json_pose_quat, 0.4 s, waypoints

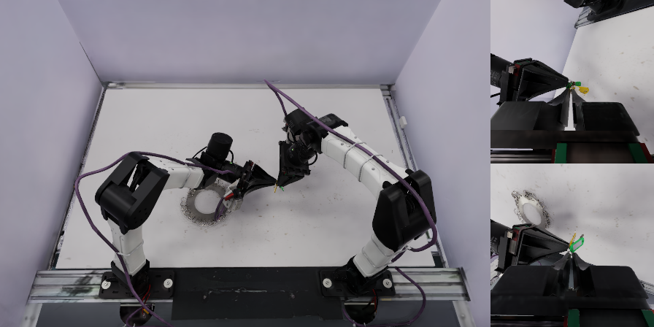R 258 -99 140, 10 34 -93, 3 -94 -34, 2. L 258 -69 126, -37 -91 -16, -38 31 -87, 3. Camera -172 9 946, 52 0 -86, -1 -100 0
{"right": {"position": [0.258, -0.099, 0.140], "rotation": [0.175, -0.983, -0.005, -0.052], "gripper": 0.002}, "left": {"position": [0.258, -0.069, 0.126], "rotation": [0.275, 0.037, -0.761, 0.586], "gripper": 0.003}}

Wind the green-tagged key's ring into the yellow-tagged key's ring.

{"right": {"position": [0.254, -0.101, 0.138], "rotation": [0.172, -0.984, -0.004, -0.043], "gripper": 0.000}, "left": {"position": [0.262, -0.070, 0.128], "rotation": [0.265, 0.031, -0.762, 0.590], "gripper": 0.000}}
